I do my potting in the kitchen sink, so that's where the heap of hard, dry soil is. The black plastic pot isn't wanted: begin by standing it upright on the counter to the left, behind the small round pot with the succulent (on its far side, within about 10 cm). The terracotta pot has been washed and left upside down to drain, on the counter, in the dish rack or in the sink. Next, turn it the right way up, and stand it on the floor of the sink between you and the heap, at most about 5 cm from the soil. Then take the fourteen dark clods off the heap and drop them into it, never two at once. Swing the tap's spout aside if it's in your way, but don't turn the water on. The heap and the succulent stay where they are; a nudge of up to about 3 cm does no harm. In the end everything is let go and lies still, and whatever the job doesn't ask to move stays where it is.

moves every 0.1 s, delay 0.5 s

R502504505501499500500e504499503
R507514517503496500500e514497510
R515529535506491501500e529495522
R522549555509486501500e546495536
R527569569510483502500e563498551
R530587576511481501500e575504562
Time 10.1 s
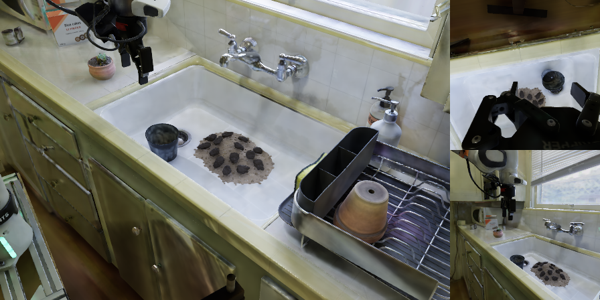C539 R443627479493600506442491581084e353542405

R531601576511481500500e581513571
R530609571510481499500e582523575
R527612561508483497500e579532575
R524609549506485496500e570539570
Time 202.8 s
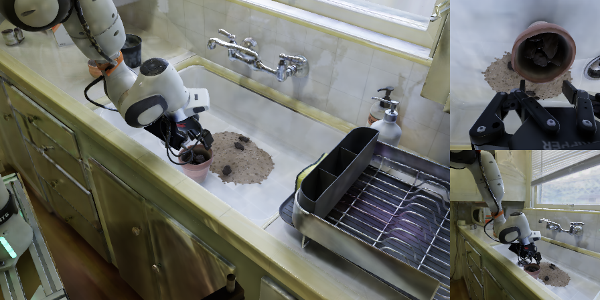C539 R481698504529591530428499570062e409559438

R502502501
R502502502
R501502502
R501502502
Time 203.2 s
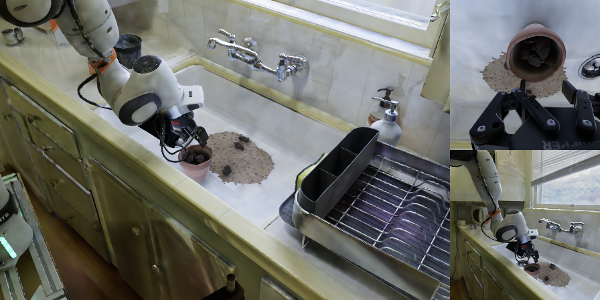C539 R477696504529590531428500569061e407557437

R502502502
R502502502
R502502502
R502502502
R504503501500501501500e504503501
R509506501500504504500e507505502
R517511500499509508500e511509503
R526516498499514513500e517513504
R533520497498519518500e522518505
R539523495498523521500e526523506
R541524495498526524500e530527507
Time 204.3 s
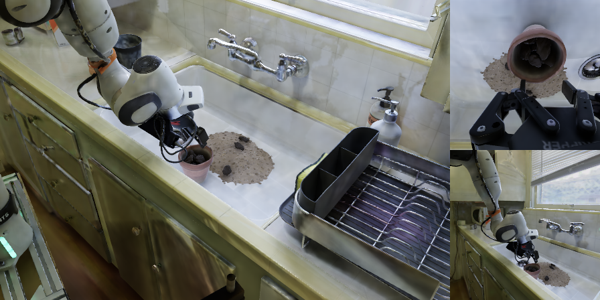C539 R478696503529591531428499570061e407557437

R540524496498528526500e532531507
R538522497498529527500e533534507
R534519497498529527500e532536507
R530515498498527526500e530537507
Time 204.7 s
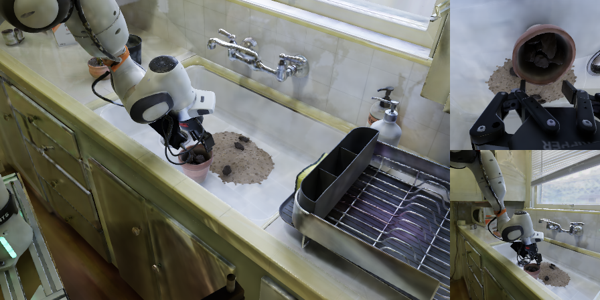C539 R485701502520594526442490581061e412560438

R525512499498525525500e528536506
R521508500498522523500e525534506
R517505501498519520500e521531505
R513502501498514517500e517526505
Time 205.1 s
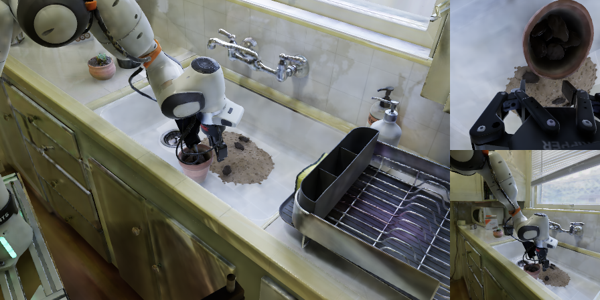C539 R494705500504598522467481593061e418567438

R508501502499510512500e512520505
R505500502499506508500e507513504
R502500501499503505500
R500499500498502504500
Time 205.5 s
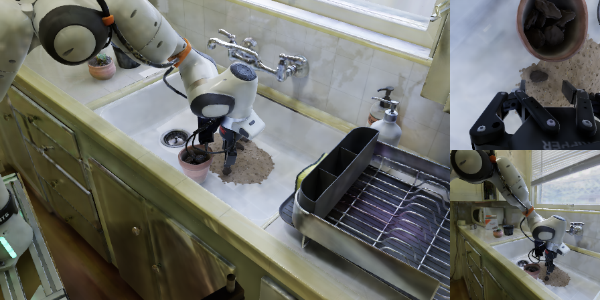C539 R502708498485596522499478597061e426575439

R499499500498501504500
R498498499498501503500
hold
hold
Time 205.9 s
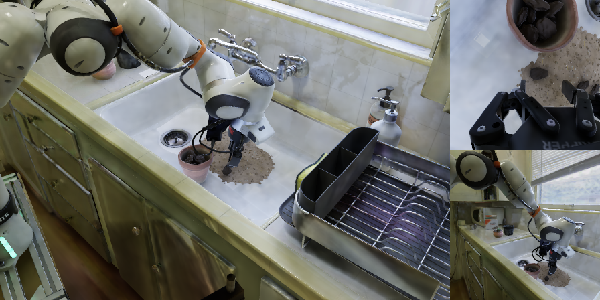C539 R504709498479595524507477597061e429580439

hold
hold
hold
hold
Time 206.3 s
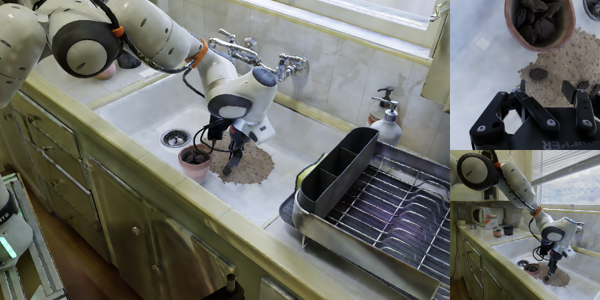C539 R504709498477595523509478597061e429581439

hold
hold
hold
hold
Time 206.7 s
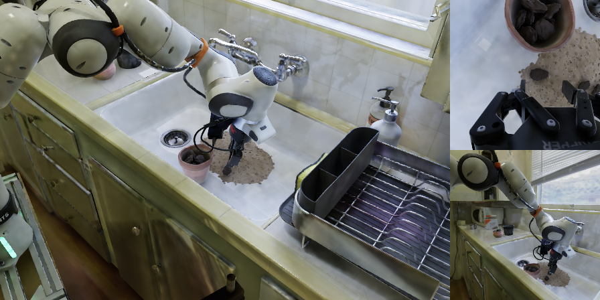C539 R504709499477595522509479597061e429581440

hold
R497512503
R494523507
R492533510
R493536512
R496531512
R499525510
R501519509
R502515508
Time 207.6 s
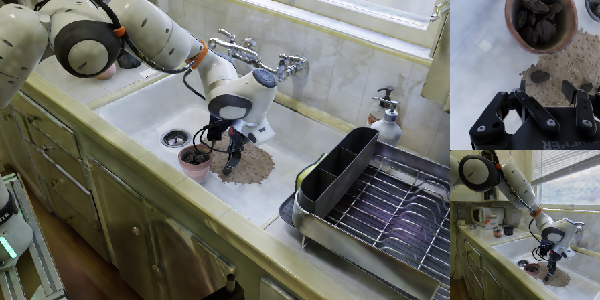C539 R502713499475594522510480598061e430583441

R502513508
R502512508
R502511508
R502510507
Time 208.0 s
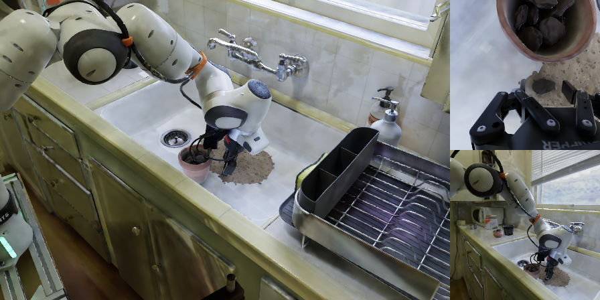C539 R499721501475594521509481598061e431587443

R502509507
R502507507
R503505506
R503503506
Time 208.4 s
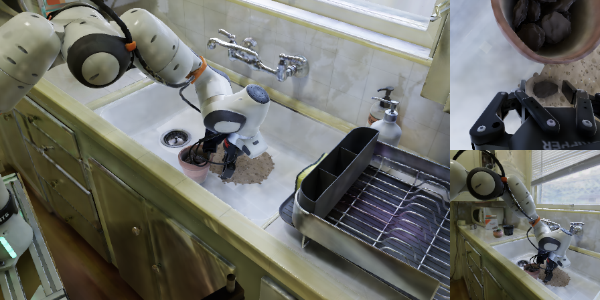C539 R499724502475595521509481598061e432589444

R503502506
R503501506
R503501505502501498460
R502501504502500499460
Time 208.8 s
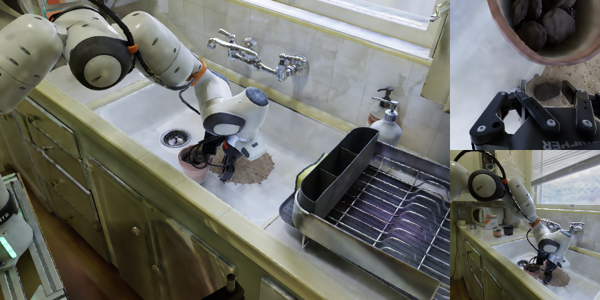C539 R498727502475595521509481598061e433590444

R501501502501500499460
R500498500501500500460
R499499502501500500460
R499499502501500499460
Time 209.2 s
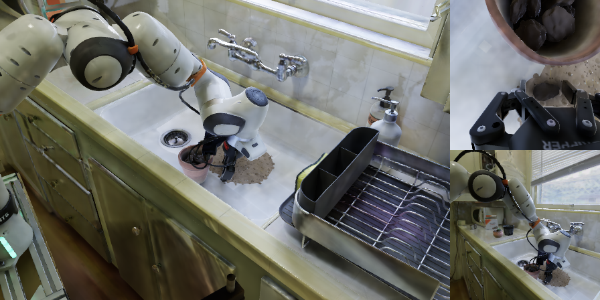C539 R499727503476595521509480598060e433591445

R499499502501500499460
R499499502
R499499502
R499499502
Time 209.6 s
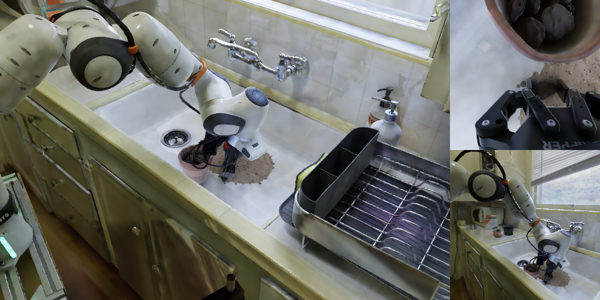C539 R499727502476595522510480598043e433591444

R499499502
R499499502
R499499502
R499499502
R499499502
R503484499
R507469495
R503452495
R497439493
R488432491
R481431489499499503490
R476432487499500503490
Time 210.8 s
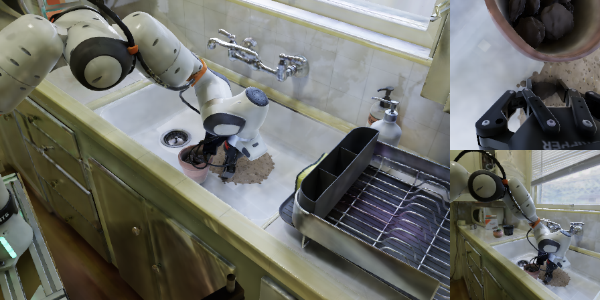C539 R500725503477595522510480597042e432589444

R475434486499500503490
R462455481499500503490
R451475477498500503490
R451491476498500503490
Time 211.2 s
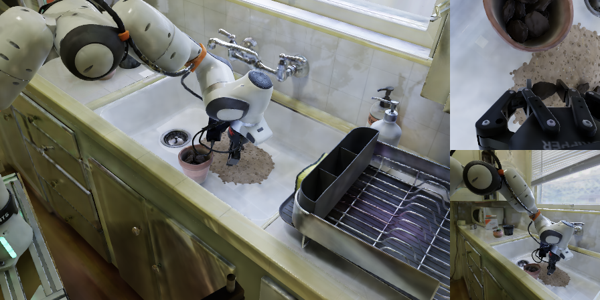C539 R503712504479595524509478597042e429583443

R449499476
R452501478
R455500479
R465497482
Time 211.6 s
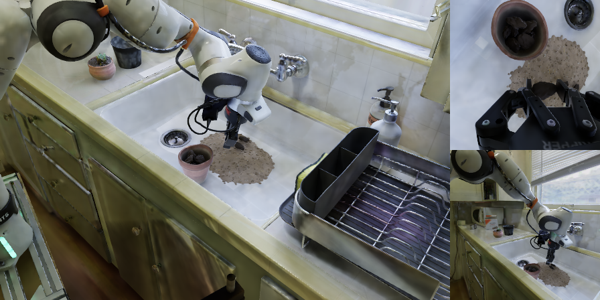C539 R500695504479595524509478597042e423573440

R470495483
R473494484
R474494485
R476495486
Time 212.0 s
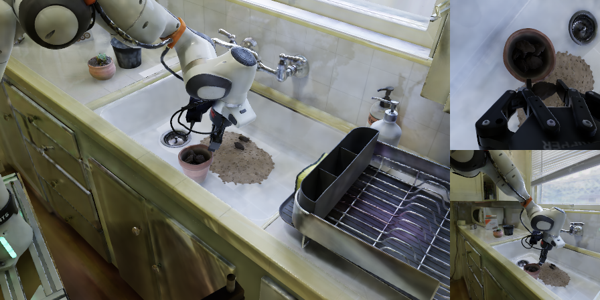C539 R487697499476594522510480597042e418566438

R478495487
R480495488
R481494488
R482494488
